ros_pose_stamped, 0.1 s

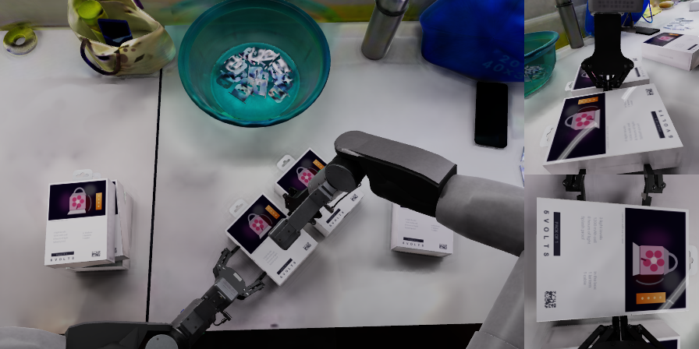R 383 -79 45, -8 33 -94, 70 69 18, 0. L 282 18 30, 67 -59 -44, -70 -70 -14, 70. Camera 147 -9 1021, 32 -1 -95, -2 -100 0
right_pose: {position: {x: 0.3832, y: -0.0790, z: 0.0451}, orientation: {x: -0.369, y: -0.913, z: -0.138, w: 0.100}}
right_gripper: {position: 0.0000}
left_pose: {position: {x: 0.2820, y: 0.0176, z: 0.0296}, orientation: {x: 0.768, y: -0.360, z: 0.509, w: 0.149}}
left_gripper: {position: 0.0704}

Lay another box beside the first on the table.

right_pose: {position: {x: 0.3681, y: -0.0713, z: 0.0391}, orientation: {x: -0.359, y: -0.916, z: -0.139, w: 0.117}}
left_pose: {position: {x: 0.2873, y: 0.0128, z: 0.0343}, orientation: {x: 0.760, y: -0.358, z: 0.522, w: 0.150}}
